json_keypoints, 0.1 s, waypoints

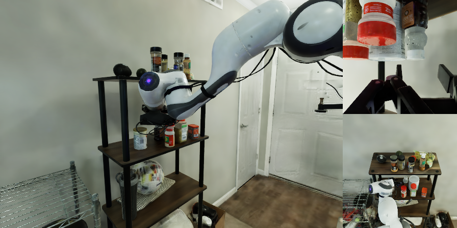R 812 43 174, 67 -59 -45, 67 75 1, 54. Camera 122 549 308, 75 -65 -16, -65 -76 0
{"arm": {"points": [731.4, 114.4, 227.9, 786.9, 15.6, 173.8, 836.2, 70.6, 174.3]}}

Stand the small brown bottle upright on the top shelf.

{"arm": {"points": [739.3, 120.9, 224.5, 795.7, 22.1, 171.3, 844.6, 77.8, 171.2]}}
